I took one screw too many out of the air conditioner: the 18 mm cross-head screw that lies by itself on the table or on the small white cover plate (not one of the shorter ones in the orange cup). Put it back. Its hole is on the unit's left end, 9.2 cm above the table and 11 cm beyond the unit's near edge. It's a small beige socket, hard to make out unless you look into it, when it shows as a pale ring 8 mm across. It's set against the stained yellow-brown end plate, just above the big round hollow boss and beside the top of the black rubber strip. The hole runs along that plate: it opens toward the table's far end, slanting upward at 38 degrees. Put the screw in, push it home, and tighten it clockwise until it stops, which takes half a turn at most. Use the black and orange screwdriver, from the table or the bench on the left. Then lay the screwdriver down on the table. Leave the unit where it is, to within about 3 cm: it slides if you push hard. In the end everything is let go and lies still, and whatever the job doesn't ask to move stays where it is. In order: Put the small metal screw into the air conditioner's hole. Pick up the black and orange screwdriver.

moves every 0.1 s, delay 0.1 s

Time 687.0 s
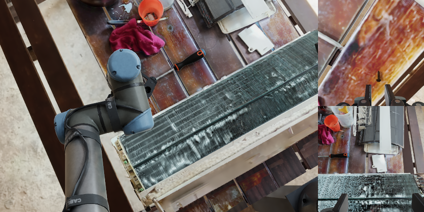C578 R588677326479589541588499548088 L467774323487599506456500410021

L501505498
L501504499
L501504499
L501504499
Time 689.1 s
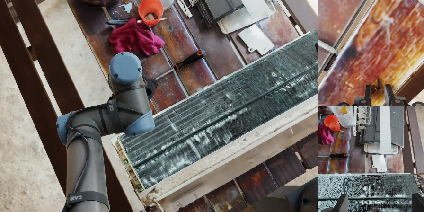C578 R588677326479589541588499548088 L467777323487599506456500410021

L500500500500499500478
L499500500500499500480
L499500500500500500493
L499500500500500500493
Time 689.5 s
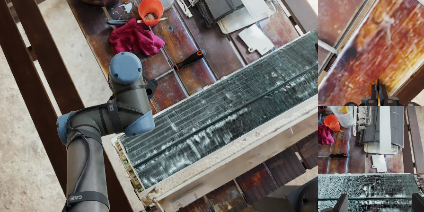C578 R588677326479589541588499548088 L467778322487599506456500410006

L499500500500500500493
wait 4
L500491500
L500482500
L500470500
L500464501
L500474501
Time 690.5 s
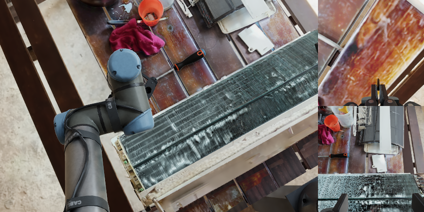C578 R588677326479589541588499548088 L467769322487599505456499410006

L500487501
hold
hold
hold
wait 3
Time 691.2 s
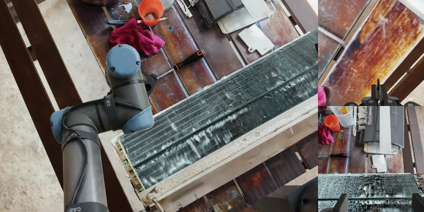C578 R588677326479589541588499548088 L467766323487599506456500410006

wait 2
L491495490500504499493
L482490481500508498493
L469483466500514496493
L464480459501517495493
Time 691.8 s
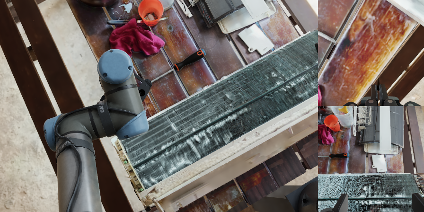C578 R588677326479589541588499548088 L462763317490599507449501414006

L465479447501520493493
L471482441501520492493
L481486435501520490493
L487489432502520489493
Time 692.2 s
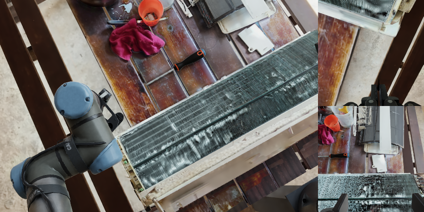C578 R588677326479589541588499548088 L451755296502600510429508430006

L494491431504520487493
L496492430506521486493
L503493438512521483493
L507494446517520481493
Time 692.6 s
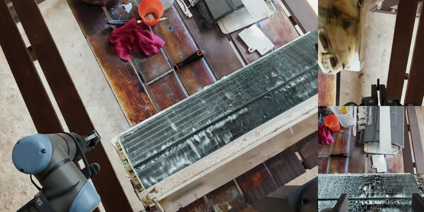C578 R588677326479589541588499548088 L450752270523596515416527453006

L511494456521518479493
L512494459521517478493
L513495467523514478493
L513496473524511478493
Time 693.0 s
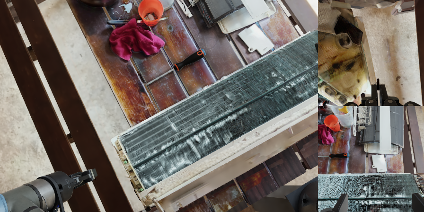C578 R588677326479589541588499548088 L455749255552579531421559483006

L512496484526507478493
L512497490526504478493
L512497495527502478493
L512497496526501478493
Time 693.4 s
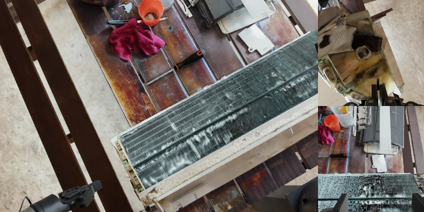C578 R588677326479589541588499548088 L459748251572548549439579512006

L512497497525502479493
L511497497523502480493
L515499498520504484493
L519501500517505487493
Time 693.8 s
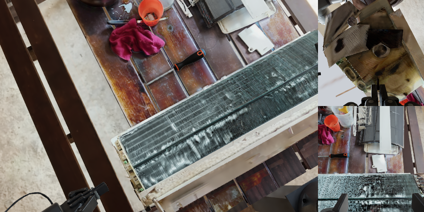C578 R588677326479589541588499548088 L464747250582512557460583539006

L522502502513507492493
L521503502510506494493
L513502501505504497493
L505501500
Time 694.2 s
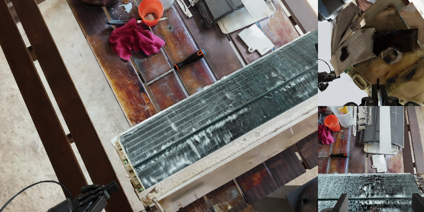C578 R588677326479589541588499548088 L471747251586498551470579553006

hold
hold
hold
L508503502
L515506503
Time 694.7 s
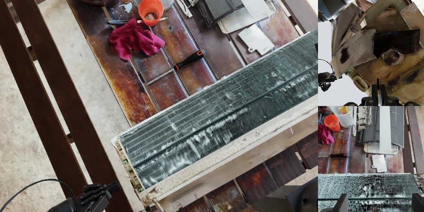C578 R588677326479589541588499548088 L471747251586498551470579553006

L521508505
L521508504501499500493
L518506503
L514504502
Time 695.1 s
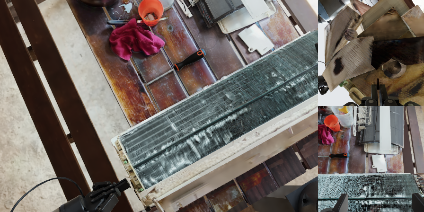C578 R588677326479589541588499548088 L479750252586498551470579554006

L507502501
L503501501
hold
hold
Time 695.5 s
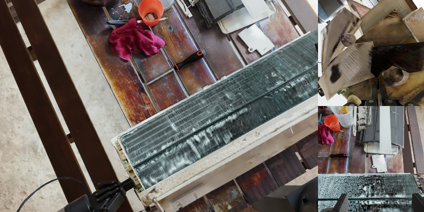C578 R588677326479589541588499548088 L480751253586498551470579554006

L502501499
L503502499
L502502499
L501501499
L501501498
L502502498
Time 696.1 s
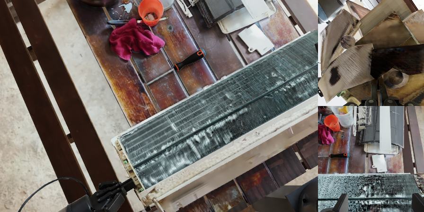C578 R588677326479589541588499548088 L481751252586498551470579554006

L501502498
L501501498
L501501498
L502502498
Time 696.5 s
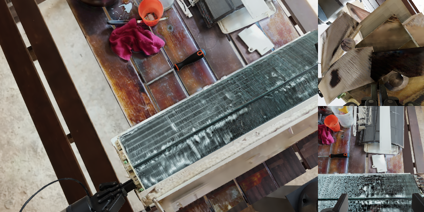C578 R588677326479589541588499548088 L481752252586498551470579554006

L501502498
L501502498
L501501498
L502502498
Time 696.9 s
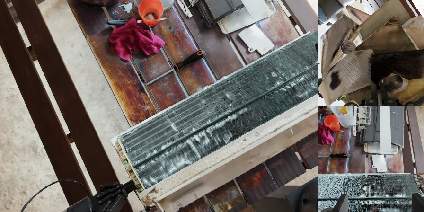C578 R588677326479589541588499548088 L482752251586498551470579554006

L501502498
L501502498
L501502498
L501502498
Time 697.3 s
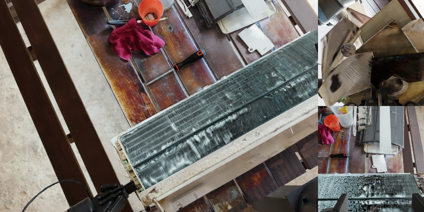C578 R588677326479589541588499548088 L482753251586498551470579554006

hold
hold
hold
hold
L500500500500500500514
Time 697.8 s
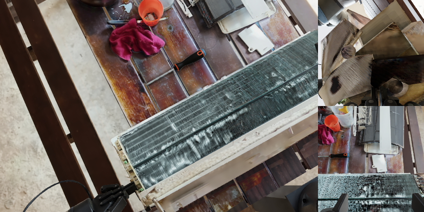C578 R588677326479589541588499548088 L482753250586498551470579554006

L500500500500500500506
L500500500500500500506
hold
hold
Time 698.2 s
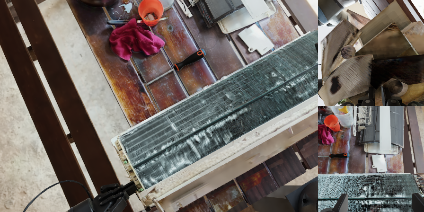C578 R588677326479589541588499548088 L482753250586498551470579554012

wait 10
L499499501
L498497503
L496496504
L493495505
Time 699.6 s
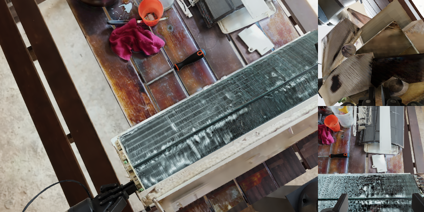C578 R588677326479589541588499548088 L482752251586497551470579553012

L487494503
L481492502
L482492498499504508500
L485493497497507515500
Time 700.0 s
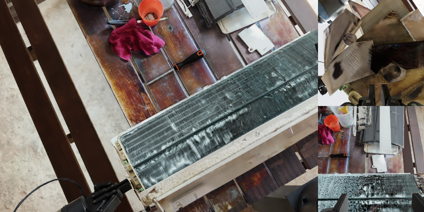C578 R588677326479589541588499548088 L476750251586499551470579553012

L485493496494512525500
L481491496493513528500
L479490495493515532536
L479489494493515532536
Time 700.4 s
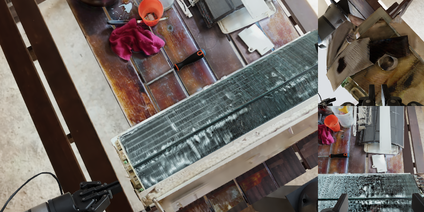C578 R588677326479589541588499548088 L469747249587538532451569553020

L482487498493515532534
L484483501492515532521
L493477510493515532509
L500471517492516533500
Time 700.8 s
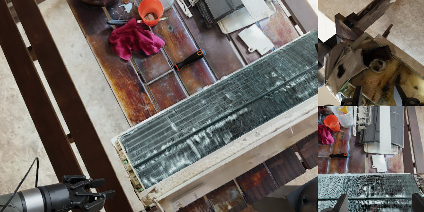C578 R588677326479589541588499548088 L464741249572569513438554557048

L507466524493516532500
L509463527493516533500
L511463530493515532500
L512464532493515532500
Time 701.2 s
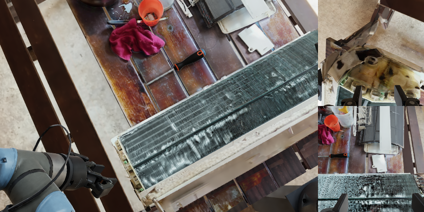C578 R588677326479589541588499548088 L467729259538592493432533566048

L516475544493514530500
L521484556494514528500
L525497566495511524500
L526502568495510521500
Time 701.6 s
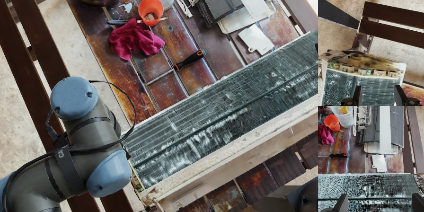C578 R588677326479589541588499548088 L474722278501598480436516575048

L526507568496509519500
L526506568496509518500
L528508567496508517500
L530510567496508517500
